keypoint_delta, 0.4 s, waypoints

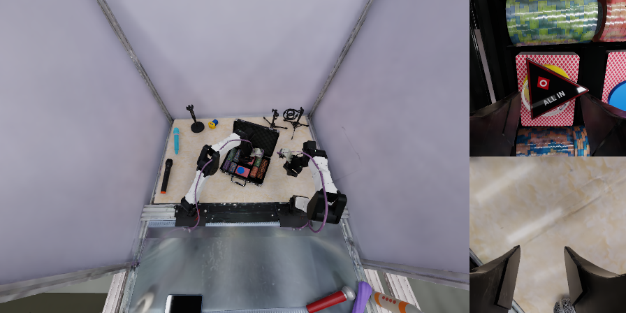R 296 860 381, -43 87 23, 47 0 88, 53. L 49 944 510, 39 90 -20, -43 -1 -91, 72. Camera 978, -4 87 49, 100 4 0

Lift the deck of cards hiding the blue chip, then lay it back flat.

R500500500503500504498500496 L500501500511499519494498483
